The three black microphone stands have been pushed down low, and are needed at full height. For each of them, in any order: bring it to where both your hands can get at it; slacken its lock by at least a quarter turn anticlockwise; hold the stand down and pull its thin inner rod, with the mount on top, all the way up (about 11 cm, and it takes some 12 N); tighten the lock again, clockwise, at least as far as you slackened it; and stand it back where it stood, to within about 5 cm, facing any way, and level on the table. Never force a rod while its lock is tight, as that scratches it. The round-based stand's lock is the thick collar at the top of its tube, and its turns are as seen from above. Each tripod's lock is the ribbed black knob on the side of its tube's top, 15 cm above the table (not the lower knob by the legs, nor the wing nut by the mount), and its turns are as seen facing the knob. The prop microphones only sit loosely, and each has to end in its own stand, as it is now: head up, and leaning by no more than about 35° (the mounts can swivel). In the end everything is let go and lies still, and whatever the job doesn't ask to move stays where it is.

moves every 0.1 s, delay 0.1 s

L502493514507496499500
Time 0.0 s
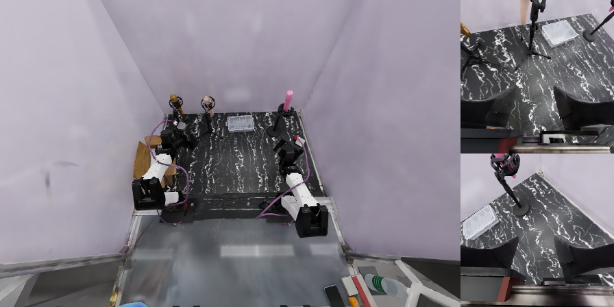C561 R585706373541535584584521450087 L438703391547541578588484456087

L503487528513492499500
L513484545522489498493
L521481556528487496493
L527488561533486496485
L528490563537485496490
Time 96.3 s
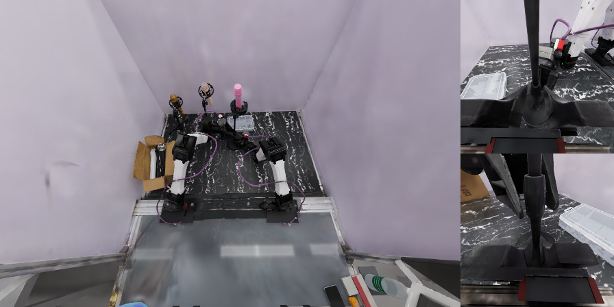C561 R503735408415498553553500585017 L510713407599500487487501401041

R499541484481496492490 L498507497497501501500
R499541484481496492490 L498507497497501501500
R499541484481496492490 L498507498497501501500
R499541484481496492490 L498504510499486500500
R499541485481496492490 L498500523501470499500
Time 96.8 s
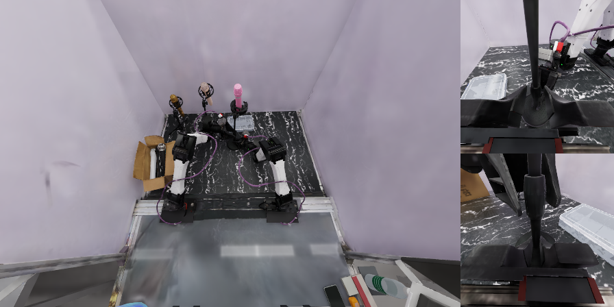C561 R503735408415498553553500585017 L510713407599500486486501401042

R499541484481496492490 L493498527501451498500
R499541484481496492490 L489485529504438497500
R499541484481496492490 L486471525508433498500
R499541484481496492490 L484464525510431498500
R499541484481496492490 L481469520509433498500
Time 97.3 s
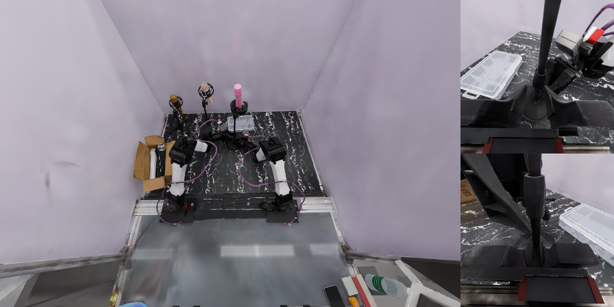C561 R503735408415498553553500585017 L508721410592506538538495408042

R499541484481496492490 L478478515507434499500
R499541484481496492490 L486482507506450499500
R499541484481496492490 L494481500506465498500
R499541484481496492490 L491476503506477497500
R499541485481496492490 L489477504506486497500
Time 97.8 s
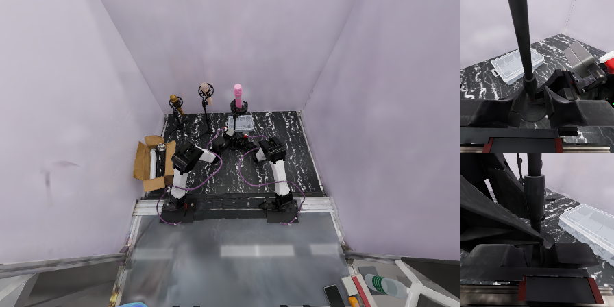C561 R503735408415498553553500585017 L509720409559508581581500441042

R499541485481496492490 L491478503506491497500
R499541484481496492490 L493478502505494497500
R499541484481496492490 L495478501505496496500
R499541484481496492490 L496478500505497496500
R499541485481496492490 L497479499505498497500
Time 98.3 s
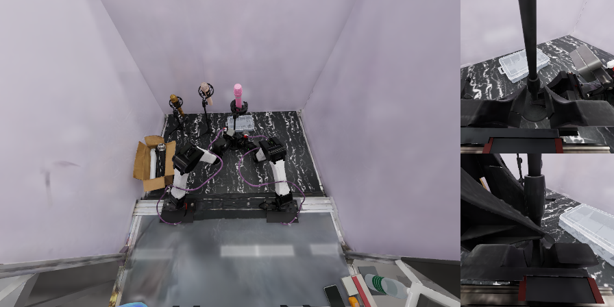C561 R503735408415498553553500585017 L507719409552507585585501448042

R499541484481496492490 L498484499504498497500
R499541484481496492490 L499491500503499499500
R499541484481496492490
R499541484481496492490 L499504500
R499541484481496492490 L500505500
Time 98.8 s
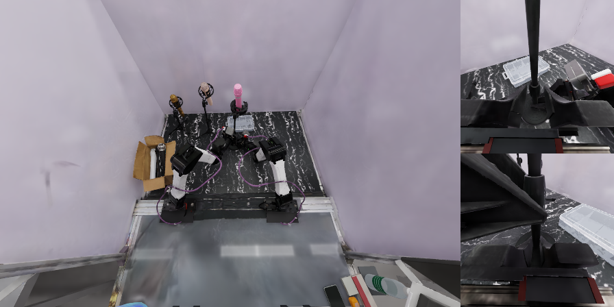C561 R503735408415498553553500585017 L507713409550501586586500450042

R499541484481496492490 L500505500
R499541484481496492490 L500504500
R499541484481496492490 L500504500
R499541484481496492490 L500504500
R499541485481496492490 L500504500
R499541485481496492490 L500504500
R500541485481496492490 L500504500
R499541484481496492490 L500504500
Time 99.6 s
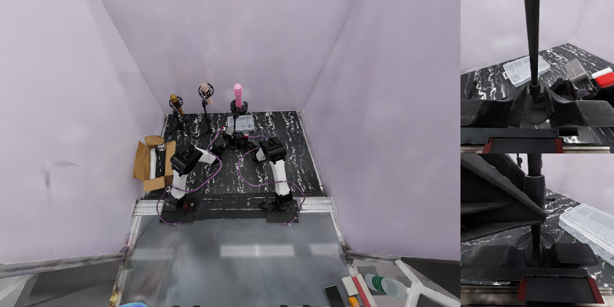C561 R503735408415498553553500585017 L507713409550501586586501450042

R499541484481496492490 L500503500
R498541484481496492490 L500503500
R499541484481496492490 L500503500
R499541484481496492490 L500503500
R499541485481496492490 L500503500
R499541484481496492490 L500503500499500500460
R499541484481496492490 L500503500499500500460
R499541484481496492490 L500503500499500500471
R499541484481496492490 L500503500499500500477
R499541484481496492490 L500503500499500500477
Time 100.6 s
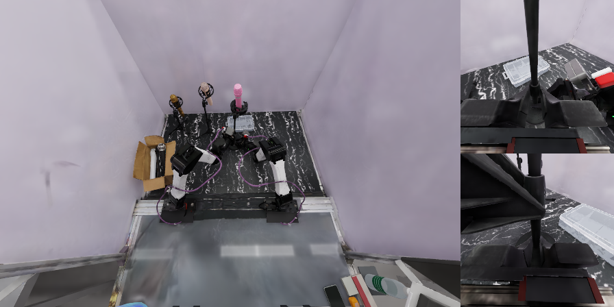C561 R503735408415498553553500585017 L507713409551501586586501449024

R499541484481496492490 L500503500499500500477
R499541484481496492490 L508503493499513500490
R499541485481496492490 L517503486499527500490
R499541484481496492490 L518504480499542501490
R499541484481496492490 L520505474498554501490
R499541484481496492490 L516506472497558501490
R499541484481496492490 L513507471496559501490
R499541484481496492490 L510508471495558502490
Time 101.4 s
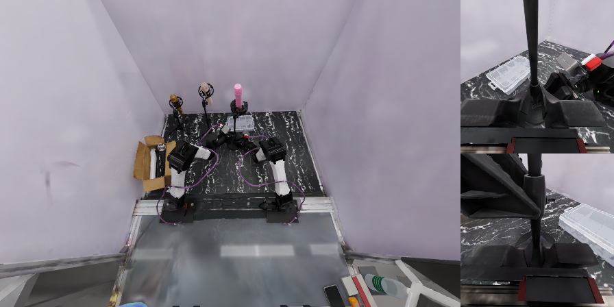C561 R504735408415498553553500585017 L508713409580500560560501420024

R499541484481496492490 L507508471495558502490
R499541485481496492490 L504507474495555502490
R499541484481496492490 L500506479495553502490
R499541484481496492490 L500504489496540501490
R499541484481496492490 L501502498498528501490
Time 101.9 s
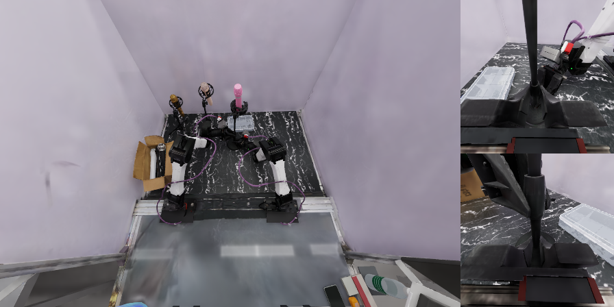C561 R504735408415498553553500585017 L509713407600500505505501400024

R499541484481496492490 L501502498498516501490
R499541484481496492490 L501502499498508501490
R499541484481496492490 L501502500498503501521
R499541484481496492490 L501502500498502501521
R499541485481496492490 L501502501498502501520
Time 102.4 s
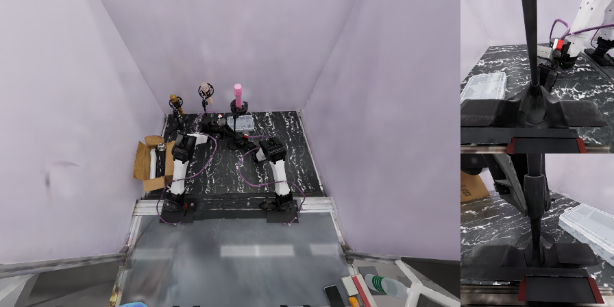C561 R504735408415498553553500585017 L509714407599500487487500401033

R499541485481496492490
R499541484481496492490
R499541484481496492490 L500498499
R499541484481496492490
R499541485481496492490
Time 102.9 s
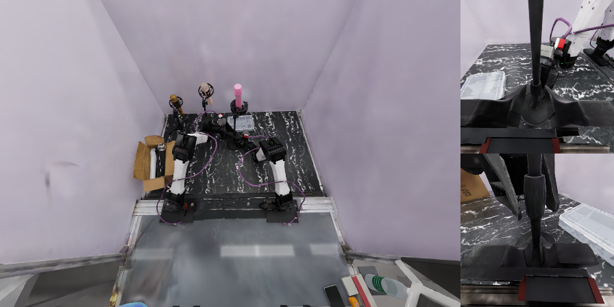C561 R504735408415498553553500585017 L509714407599501486486499401044

R499541484481496492490
R499541484481496492490
R499541484481496492490
R499541484481496492490
R499541484481496492490
R499541484481496492490
R499541484481496492490
R498502492495497497490 L491496505502493499500
R497462499509497502490 L482493510504486499500
R497439503517498504490 L469489510504475498500
R495418508523499507490 L458480509505465498500
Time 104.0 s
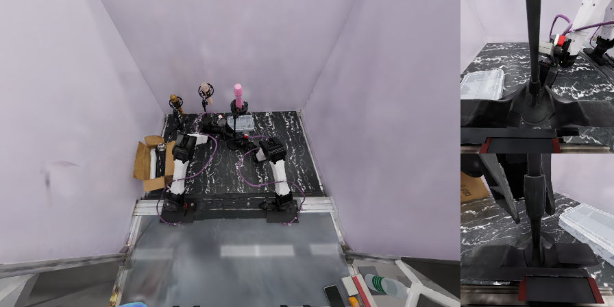C561 R504735408415498553553500585017 L508717406599501489489496401044

R494410511526499507490 L450469511508457498506
R493402513528500508490 L448462513509453498506
R493391512527499508490 L447468516509452498505
R493381511527499508490 L444478519507451499500
R498367509528499508490 L440487523505450499500
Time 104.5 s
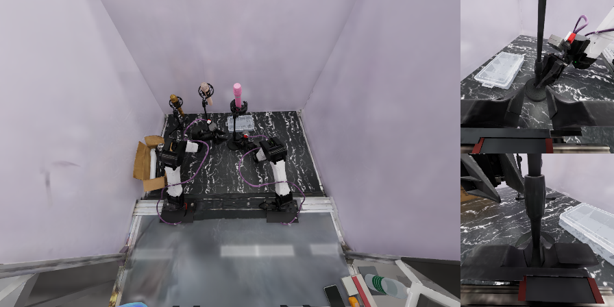C561 R504734408415501553553501585017 L491714405594504534534497406050

R503355506532499509490 L436489524504449499500
R522356508536500509490 L434487524505449499500
R541363510539502509490 L432485523506448499500
R560380513538505507490 L430484522507448499500
R569396514536506505490 L430485519507448498500
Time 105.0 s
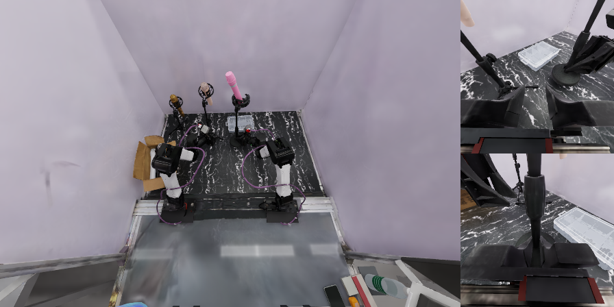C561 R511724409417504555555503583017 L470717411562509578578498438050

R569403515535506503490 L429485517507449498500
R564402514536505501490 L432485513507450498500
R558399515537503500490 L433484512507450498500
R556399515536503498490 L433486510507450498500
R556400518536503496490 L434489511507450498500
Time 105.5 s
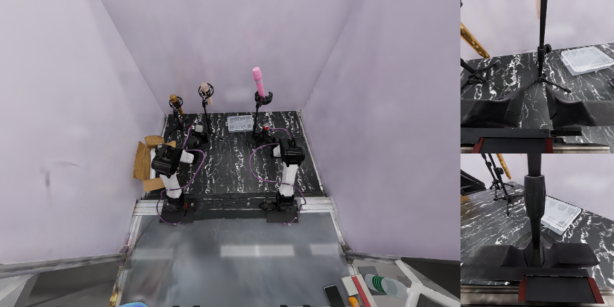C561 R541726416428506569570506572017 L448718417511509599599504488050

R557400523535504495490 L436492514507451498500
R558399532535504494490 L438494515506451498505
R557398541534505493490 L439495514506451499505
R555397549535505492490 L442495514506453499500
R552402551533506491490 L443500514504454500500
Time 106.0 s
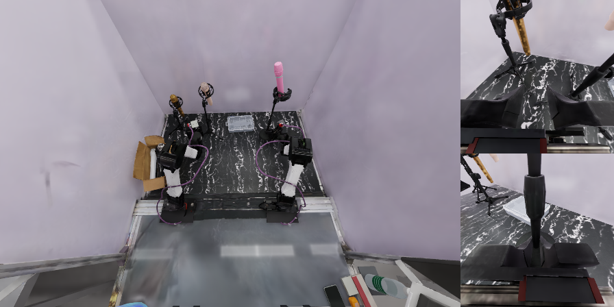C561 R566722423438503578578504562017 L429717424460504591591505540054

R544408546532505491490 L450505512502460500500
R537411542531504490490 L454506512501465500500
R524418531531501490490 L466506510501474500500
R513422523532499489490 L477505510501482499500
R506425516532498489490 L486504504500489500500
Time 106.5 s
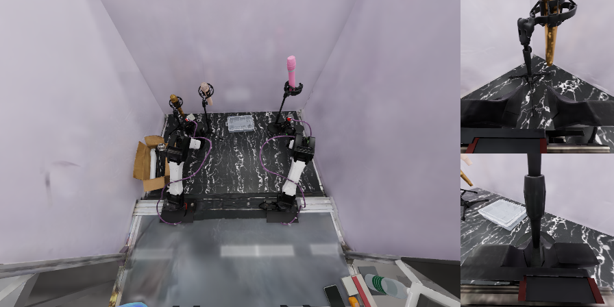C561 R581723436445502583583501555017 L417718434428501569569502572055

R502425514533498489490 L490503499499493500500
R502422515534498488490 L491502495499495500500
R503418517535497488490 L491502495500495500500
R503414517534497488490 L492502495500496500500
R502415517531497489490 L492501496500496500500
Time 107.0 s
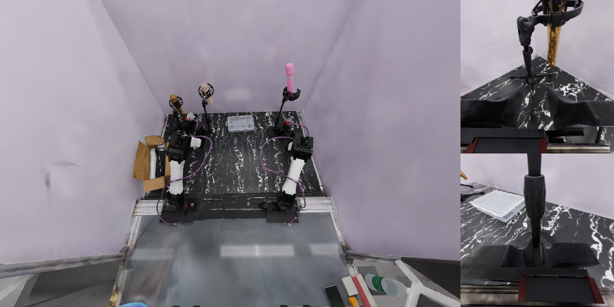C561 R582734436445505583584505555017 L416718435425501566566502575055

R502432514524497492490 L493501496500496500500
R501450511518497494490 L495501497
R500477507511498496490 L498501498
R499505503502498499490
R499503503501498499538
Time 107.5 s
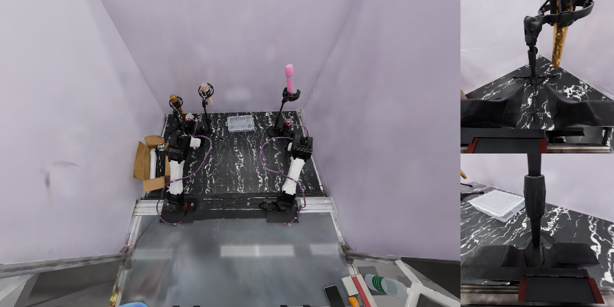C561 R582734436445502583583502555017 L413719434422501563563502578055

R499502503500498500538
R500499504498498501534
R500493504
R500489505
R500489505
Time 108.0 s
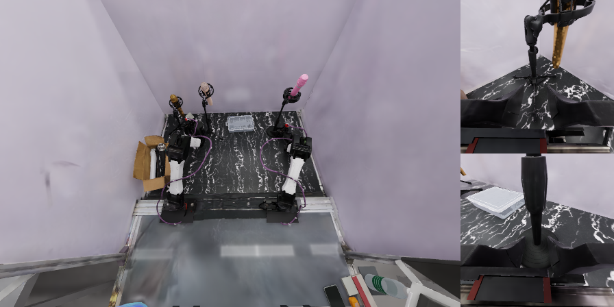C561 R582738436445502583583502555053 L413719434422501563563502578055

R500489505
R500489504
R500492502
R499493501
R500492501
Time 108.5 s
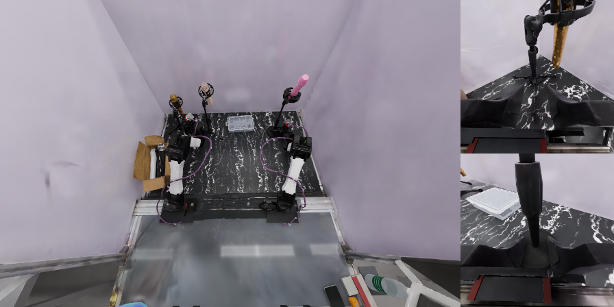C561 R582737437444503583583503556053 L413719434422501563563502578055

R500492501
R500491501
R501492501
R501492501
R501494500
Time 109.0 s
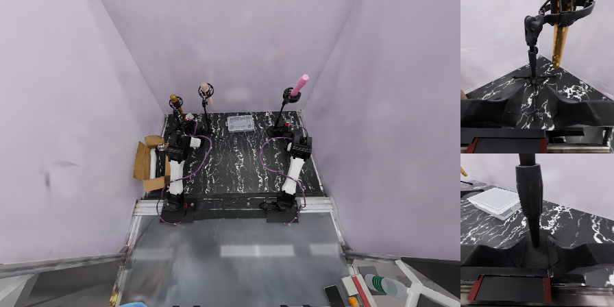C561 R582736437443503582582503557053 L413719434422501563563502578055

R501496500
hold
hold
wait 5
L492502504499497500500
L484505507498493500500
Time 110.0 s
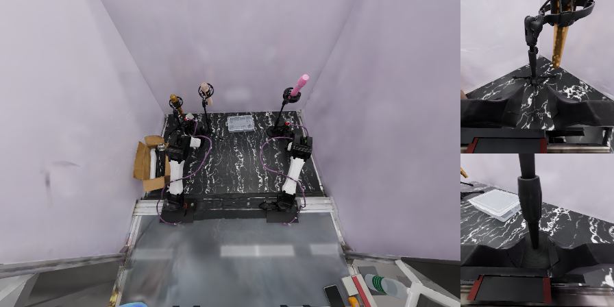C561 R582735437444502582583502556053 L413719434422501563563502578055

L477506512498490500492
L470509513497488501492
L470510512496489501488
L472509511496490501493
L478507509496492500491
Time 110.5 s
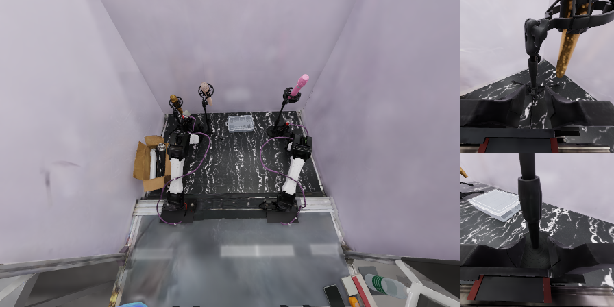C561 R582735437444502583583502556053 L405720440416500554554499584044

L482504509497494500495
L489504505497496500500
L494505502497498500500
L497506499496499500500
L498506498496499500500
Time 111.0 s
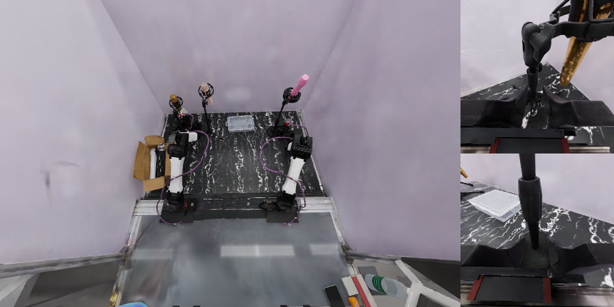C561 R582735437444502583583502556053 L400720443413500549549499587037

L498505499497499500500
R499502500 L498504499
L499503499
L499503499
L499502499
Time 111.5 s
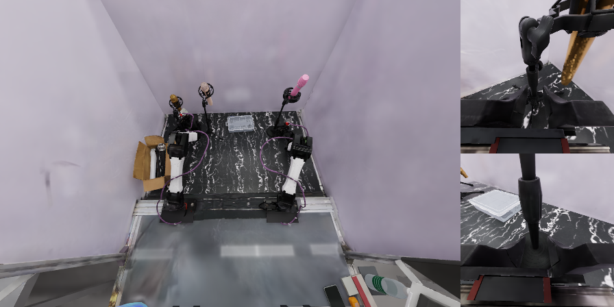C561 R582735437444502583583502556053 L400721442413501548548502587037

hold
hold
hold
hold
hold
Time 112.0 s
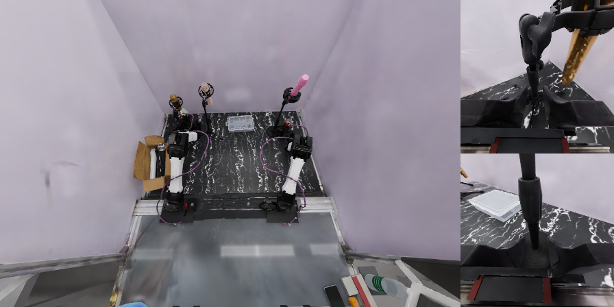C561 R582735437444502583583502556053 L400721442412501548548502588037

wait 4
L500500501500500500491
L499500501500500500491
L499500501500500500466
L499499501500500500472
L499498501500500500482
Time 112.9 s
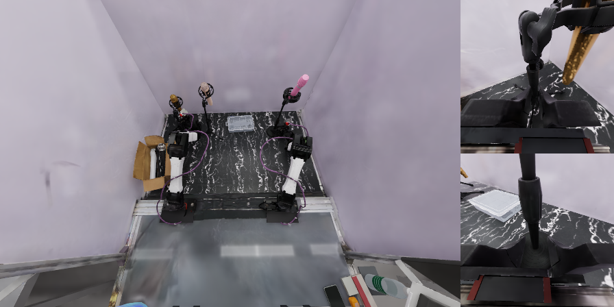C561 R582735437444502583583502556053 L400721442412501548548502588016

L499498501500500501488
L499499501499500501488
L499499501500500501488
L500489500
L500481500
L500464500502500500490
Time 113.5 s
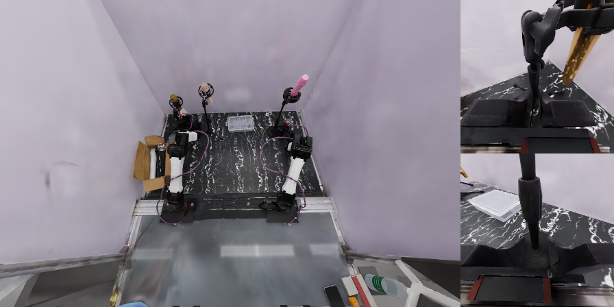C561 R582735437444502583583502556053 L399721443412501548548501588013

L500448501504500500490
L500449500505500500490
L500451500506500499490
L500456500508501499490
L500462500508501499490
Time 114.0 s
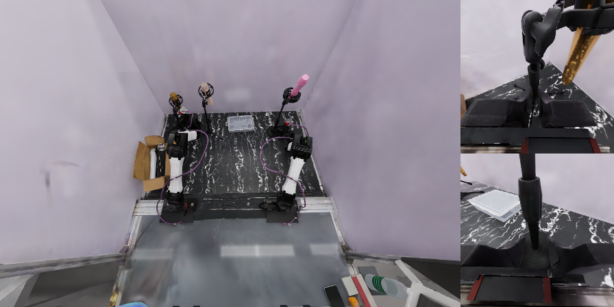C561 R582735437444502583583502556053 L399718443412502548548504588013

L500464500508500499490
L500464500508500499490
L501466500508500499490
L501472500507500499490
L501483500504500499490
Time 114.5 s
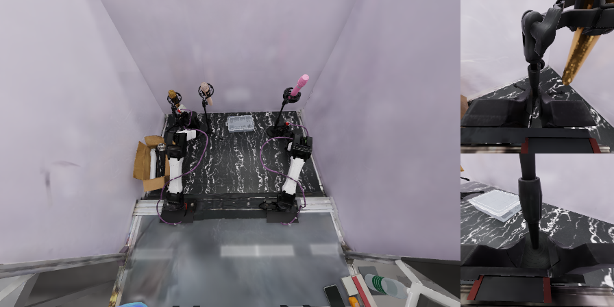C561 R582735437444502583583502556053 L399711443412500548548501588013

L501496501
L501504501
L501507501
L501506501
L501506501
L501506501
L501507501
L500507500
L500507500
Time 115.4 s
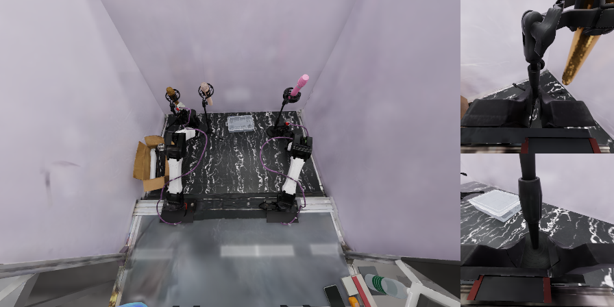C561 R582735437444502583583502556053 L399707443412499547547497588013

L500507500
L500506500
L500506500
L500506500
L500506500
L500505500
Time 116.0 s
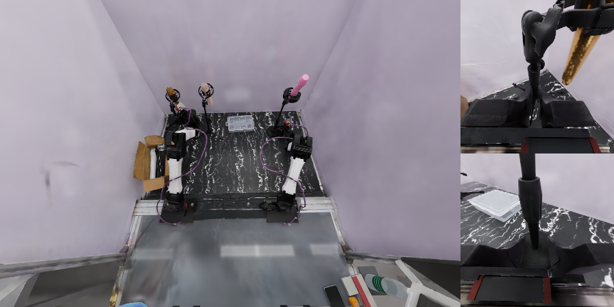C561 R582735437444502583583502556053 L399707443412499547547497588013

L500504500
L500503500
hold
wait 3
R503497494 L508494497500508500490
R506494488500499500500 L515488495501515501490
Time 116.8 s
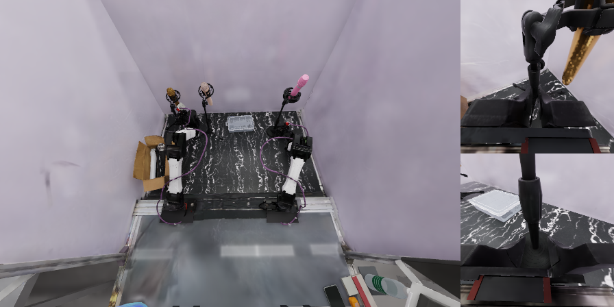C561 R582735437444502583583502556053 L399708443412500548548498588013

R509491483 L527483481502525501490
R514483481501499499500 L536465472508532500490
R518475480502500498500 L546449464512537498490
R519473478501500498500 L552442463516540496490
R516472478500499498500 L553448462515541496490
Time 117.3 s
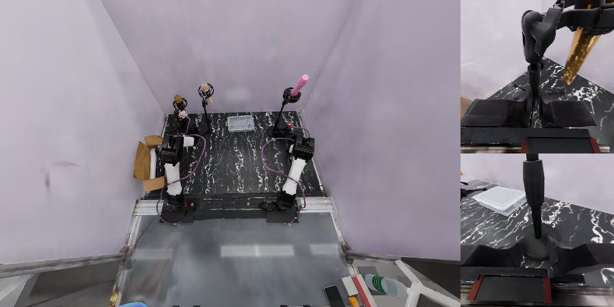C561 R585736431443504582582505556053 L406713430428505570570508571013

R514472477499498498500 L552459460512541497490
R504473473497497502500 L553468460509540498490
R495474468495496506500 L555471460508540498490
R483475464492494510500 L558470460509541497490
R474475463490493514500 L558471460509541497490
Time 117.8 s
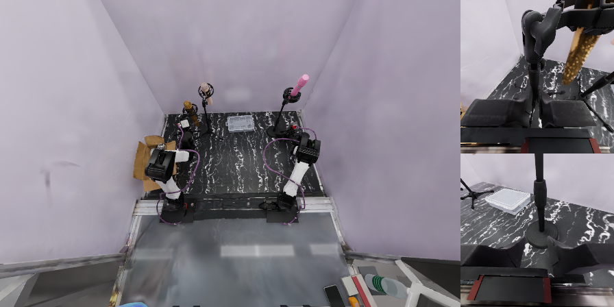C561 R587730421442506581581510557053 L422707413466506594594505534013

R466474462488492517500 L559474460508541497490
R459474461487492519500 L560478459507541498490
R453474460485491522500 L561483459506541498490
R448474461483490523500 L561487458505541499490
R447473461481490524500 L561488458504541499490
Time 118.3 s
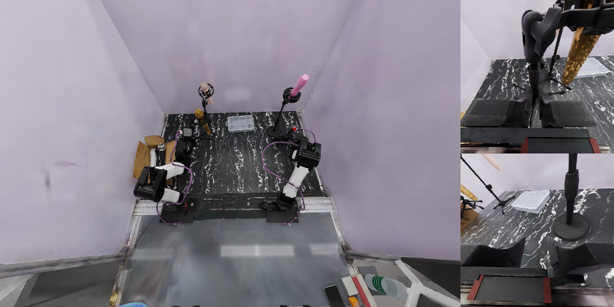C561 R574725406435507576572538558053 L439702398510502599599501490013

R449474461480490525500 L561488457504541499490
R450474461478490525496 L560488457505542499490
R451475462477490525500 L559490456505542499490
R450475462475491525495 L555493456505542499490
R451475462475491524500 L553494456505542500490
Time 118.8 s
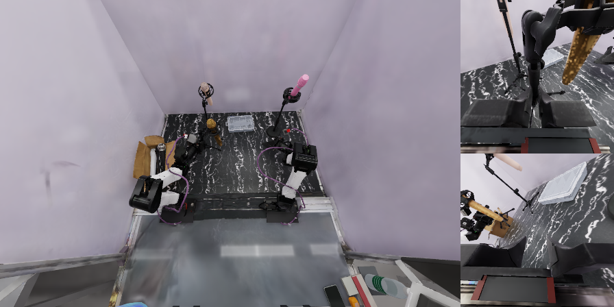C561 R554720392424506565548572549050 L458700386552502585585500448013

R451476463474491523500 L549494456506542499490
R453477465475492522500 L546494458506542499490
R454477466475493520500 L542496461506542499490
R454478467476494519500 L538494463507542499490
R455477469477495517500 L533491468509541498490
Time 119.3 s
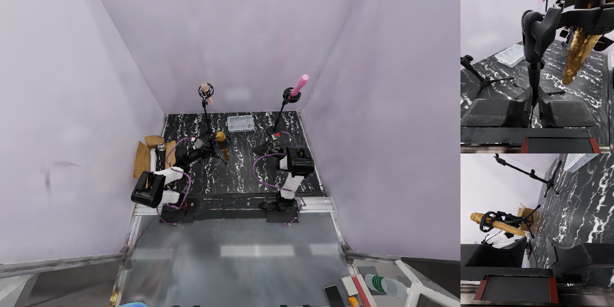C561 R534715376414505551520595525048 L474706374584505553554497416013

R456478470479496516500 L529489471510541497490
R458480472481496513500 L525493474510540497490
R460481474483497512500 L522497475509540497490
R464483480487498510500 L519500479509537497490
R467486484489499508500 L517502481509534497490
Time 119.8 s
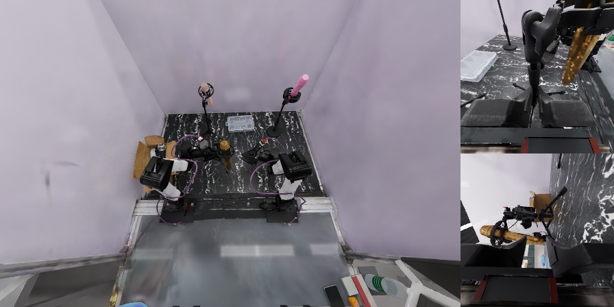C561 R515711362408504538504600499048 L485709366599503512512495401013

R472488491493500506495 L512506486509525497490
R475490496496501505500 L510509490509517497490
R480493501499501503500 L506513492508510498490
R482495506 L504514495508506498490
R489496510502502502500 L503515496506504498490
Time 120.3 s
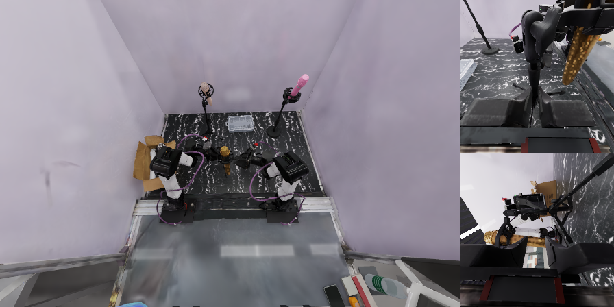C561 R504710355405504532500599487044 L488715364600501490490496401013

R493493512503503502500 L502517496505504499490
R497490511504503502500 L502515494502503500490
R498489510505503502500 L501510492500503500490
R498489509505502502500 L501509491499503501490
R498489509505502502500 L500512489496503501490
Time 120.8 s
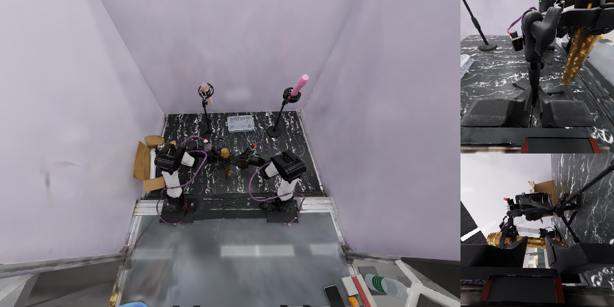C561 R502711356405505532500599486044 L489721365599501490490496401013

R498490507505502502500 L499517487493503502490
R499493504503501501500 L499522486489503503490
R500496502 L499521486488502504490
R500498501 L499520486488502504490
L499519486487502504490
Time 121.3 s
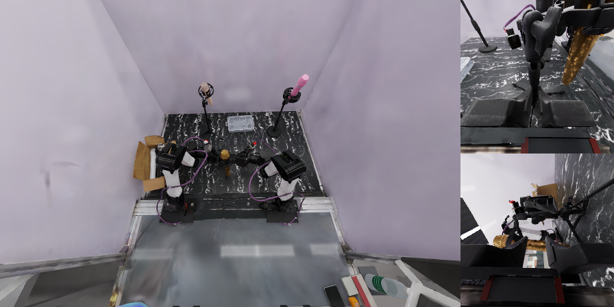C561 R501709358406502534498599489044 L489721365599500489489499401013

L499519486487502504490
L499519486487502504490
L499519486487502504490
L498519487487501504490
L498518487488501504490
L498519487487501504490
L498519487487501504490
L498518487487501504490
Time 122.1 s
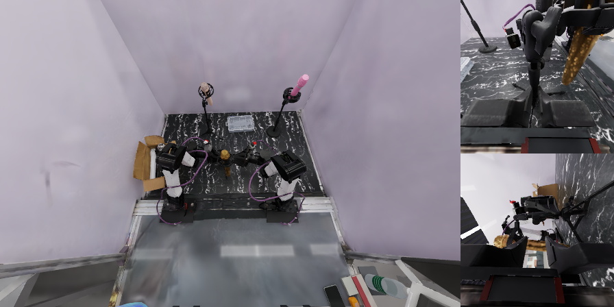C561 R501709358406502534498599490044 L489721365599500488488499401013

L498518487487501504490
L498519487487501504490
L498519487487501504490
L499518487488501504490
L499519487487502504490
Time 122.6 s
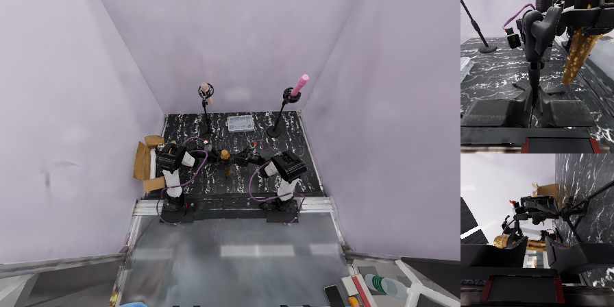C561 R501709358406502534498599489044 L489721365599500488488499401013

L498519487487501504490
R496497505493505504500 L498519487487501504490
R492496511485510508500 L498519487487501504490
R486496513478512511500 L498519487487501504490
R482498513475513513500 L498519487487501504490
R484502511479510510500 L498518487487501504490
R486505508483507507500 L498519487487501504490
R494503508490505505500 L498519487487501504490
